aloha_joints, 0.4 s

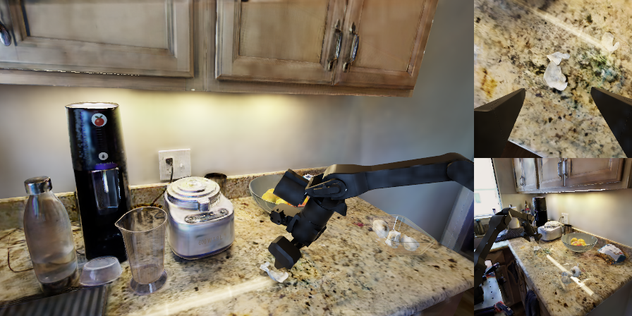R joints 44 146 125 -49 5 15, 421 382 89, 30 16 -94, 47 -88 0, 85. Camera 20 698 502, 88 -36 -31, -36 -93 5
[0.763, 2.553, 2.182, -0.860, 0.090, 0.261, 0.99]

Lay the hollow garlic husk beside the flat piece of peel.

done
